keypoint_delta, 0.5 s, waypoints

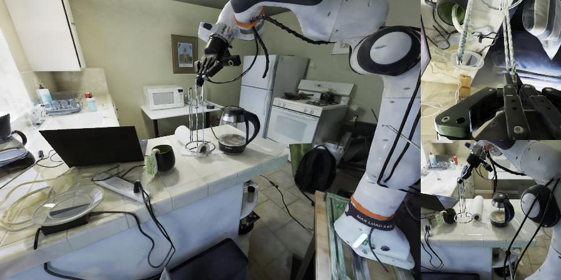R -38 65 649, -40 78 -48, 74 -3 -67, 5. Camera 771, 1 42 91, 100 -1 0

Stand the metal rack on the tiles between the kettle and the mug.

R463559482522508496518509507
